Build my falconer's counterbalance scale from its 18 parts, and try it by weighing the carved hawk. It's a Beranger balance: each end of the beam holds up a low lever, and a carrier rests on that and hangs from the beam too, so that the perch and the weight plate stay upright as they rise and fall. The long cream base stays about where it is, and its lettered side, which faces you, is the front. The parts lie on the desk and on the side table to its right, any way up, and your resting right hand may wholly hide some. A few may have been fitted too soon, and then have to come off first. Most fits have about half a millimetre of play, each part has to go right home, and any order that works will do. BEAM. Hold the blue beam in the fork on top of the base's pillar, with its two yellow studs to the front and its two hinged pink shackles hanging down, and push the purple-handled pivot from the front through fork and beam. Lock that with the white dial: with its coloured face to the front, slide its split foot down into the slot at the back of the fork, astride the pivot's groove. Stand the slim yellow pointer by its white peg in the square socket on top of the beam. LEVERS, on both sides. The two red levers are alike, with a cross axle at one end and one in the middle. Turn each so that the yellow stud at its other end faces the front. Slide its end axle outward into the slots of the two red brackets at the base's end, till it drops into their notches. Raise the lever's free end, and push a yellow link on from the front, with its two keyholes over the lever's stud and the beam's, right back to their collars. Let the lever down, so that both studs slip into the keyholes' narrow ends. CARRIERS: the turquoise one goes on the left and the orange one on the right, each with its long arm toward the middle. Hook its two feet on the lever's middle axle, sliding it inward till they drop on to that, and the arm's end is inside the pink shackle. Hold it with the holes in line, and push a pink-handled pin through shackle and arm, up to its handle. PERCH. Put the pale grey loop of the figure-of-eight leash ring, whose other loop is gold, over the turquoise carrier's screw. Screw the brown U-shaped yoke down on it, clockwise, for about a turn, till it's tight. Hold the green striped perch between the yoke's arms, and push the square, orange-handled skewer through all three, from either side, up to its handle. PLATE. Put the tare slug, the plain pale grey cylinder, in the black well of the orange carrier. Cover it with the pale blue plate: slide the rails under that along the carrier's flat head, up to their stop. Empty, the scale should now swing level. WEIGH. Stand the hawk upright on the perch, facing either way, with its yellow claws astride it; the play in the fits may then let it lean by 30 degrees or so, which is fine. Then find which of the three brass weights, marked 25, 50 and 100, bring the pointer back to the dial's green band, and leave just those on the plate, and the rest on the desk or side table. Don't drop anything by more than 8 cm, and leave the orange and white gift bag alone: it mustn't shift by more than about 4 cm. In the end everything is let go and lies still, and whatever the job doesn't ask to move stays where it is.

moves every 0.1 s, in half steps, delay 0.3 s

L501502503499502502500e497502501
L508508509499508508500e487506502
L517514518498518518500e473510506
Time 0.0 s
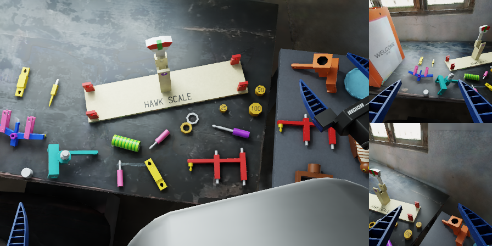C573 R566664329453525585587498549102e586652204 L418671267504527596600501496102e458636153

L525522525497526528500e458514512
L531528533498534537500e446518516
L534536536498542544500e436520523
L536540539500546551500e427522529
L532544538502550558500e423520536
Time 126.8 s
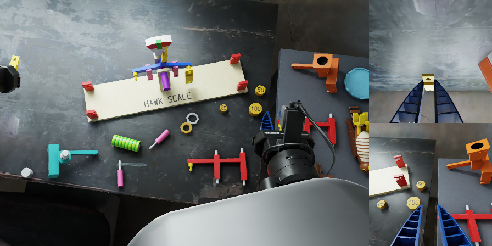C573 R552710322501558581600501498026e606649232 L402704344506587550401500513017e406631246

R531480470492500499500e525460481
R513490487e509484492
R505496497
hold
hold
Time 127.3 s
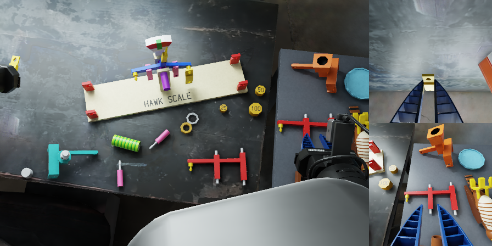C573 R572706307504571570600500494026e619633221 L402704344506587550401500513017e406631246

hold
R499512502
R499524504
R499532502
R497530501
R498530506
R498528512
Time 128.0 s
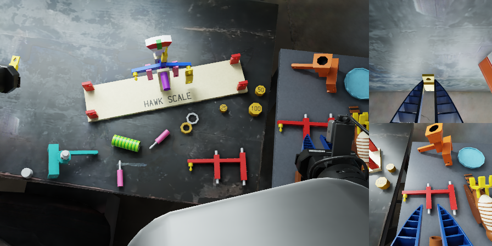C573 R573707307504571570600500494026e619633220 L402704344506587550401500513017e406631246

R498524518
R500522521
R498520518
R499518516
R498516512
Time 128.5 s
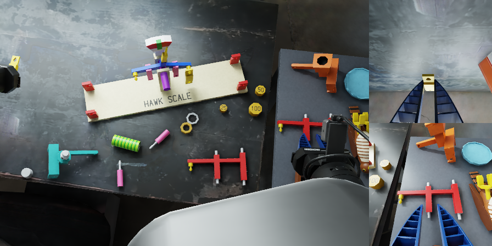C573 R573715310505571570600499494026e617637222 L402704344506587550401500513017e406631246

R499514510
R498510506
R496508505
R497506503
R496504501
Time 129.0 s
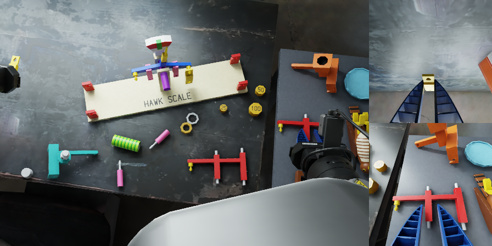C573 R573718313505571571600499494026e616639224 L402704344506587550401500513017e406631246

R496502499500498500474
R499502497500498500474
R499502497499500502487
R501502498498500499489
R500502500498500499489
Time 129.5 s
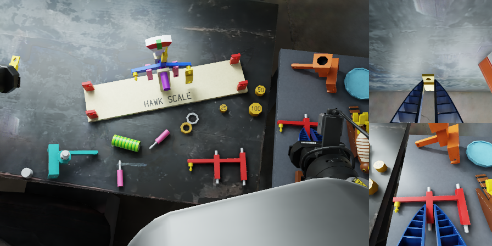C573 R573719314504571571600500494013e615639225 L402704344506587550401500513017e406631246

R500502500500500500489
R501492498
R501482498
R500458500
R499440504
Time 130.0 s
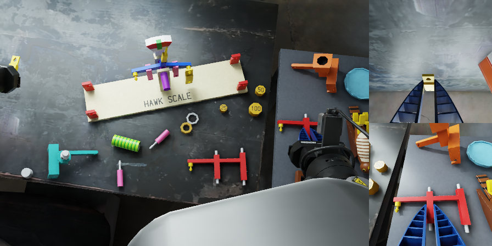C573 R573719314504571570600500495012e616639225 L402704344506587550401500513017e406631246

R498432506
R498432506
R500456506
R498482506
hold
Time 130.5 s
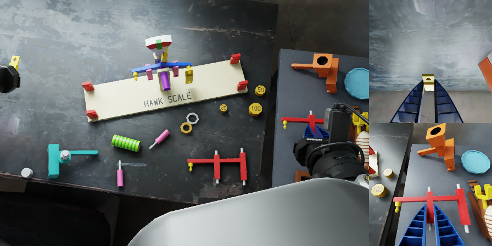C573 R573709313504571570600500494012e619635226 L402704344506587550401500513017e406631246

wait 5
R494498506e498504506
R479498519502498501490e493514521
R455496536503494503490e485528539
R435496550503492503490e475540557
R416488563506490502490e463546574
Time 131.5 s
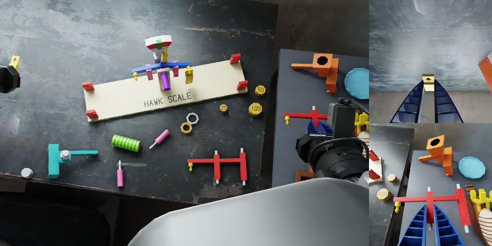C573 R572704314504571571600500495012e620634229 L402704344506587550401500513017e406631246

R400480568508486501490e456544589
R390472567508482501490e450536595
R389466565509482499490e448526597
R397462559509482497490e445518592
R409462548510484495490e451510579
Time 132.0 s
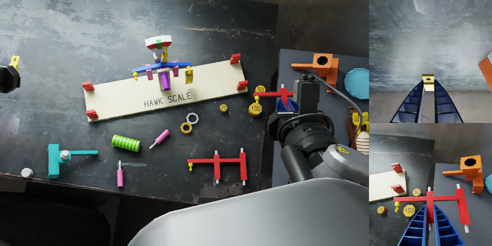C573 R554701328497568573600501503012e612643244 L402704344506587550401500513017e406631246

R429468536508488496490e459504560
R455480521505490497490e475500538
R482492509e491498516
R495500503
hold
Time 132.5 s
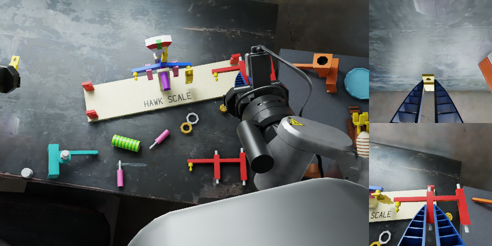C573 R533694339490563577599497515012e601647262 L402704344506587550401500513017e406631246

hold
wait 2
R496512505499500497490e492502506
R488534517497500491490e472506522
R475558532493500483490e447510542
R467568542492498479490e428508552
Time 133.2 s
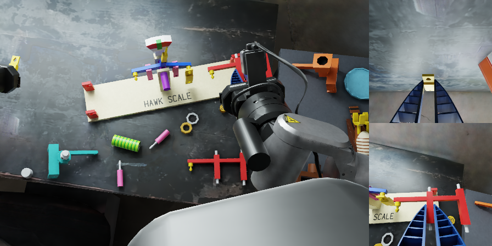C573 R531692340489563577598497517012e600647264 L402704344506587550401500513017e406631246

R466560546495498475490e423502555
R472544541497496478490e432496547
R478524529499498485490e454494531
R491508516500500494490e479496514
R496500505
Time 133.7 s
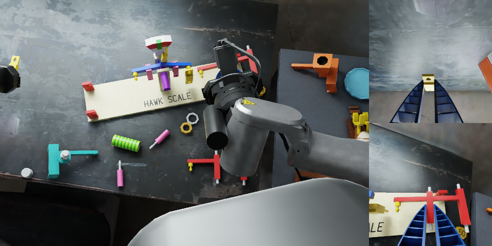C573 R525707348499568573596481519012e587648274 L402704344506587550401500513017e406631246

R501496504
R499496504
R499496504
R499496504
R501496504
R499498504
R499498502
hold
R492498498
R485498495
R482500492
R488502492
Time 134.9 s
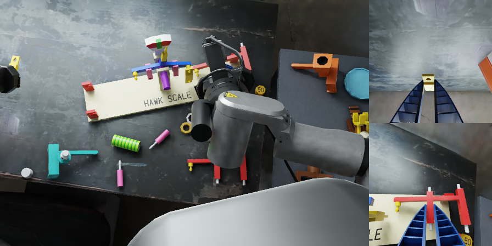C573 R523709350502569573595477520012e581648278 L402704344506587550401500513017e406631246

R490506491
R492508491
R490506491
R491506489
R489506488
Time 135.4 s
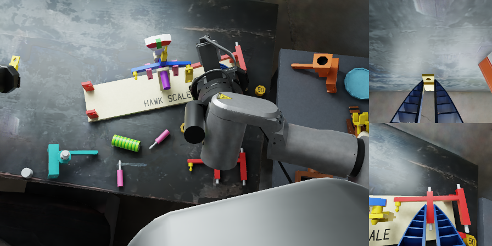C573 R519708350501568573595477520012e579648278 L402704344506587550401500513017e406631246

R495506490
R500506494
R502506494
R502506494
R502506494
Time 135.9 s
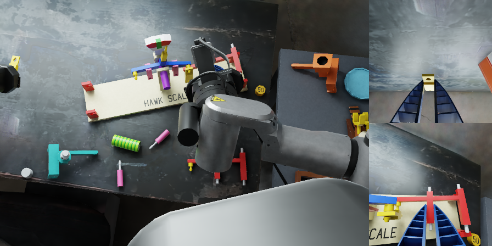C573 R517708349501568573595477520012e577649278 L402704344506587550401500513017e406631246

R502506494
R502506494
R501504496
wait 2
R501500496
R499496496498498499490
R499496491
R503496490
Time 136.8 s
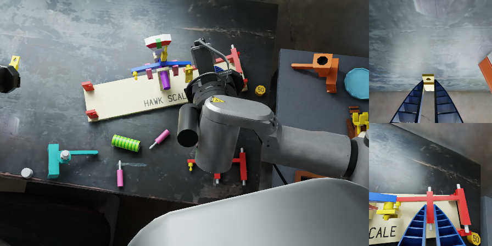C573 R517709349501568573595477520012e577649278 L402704344506587550401500513017e406631246

R503498490
R503498490
R503498490
R503498490
R502500494
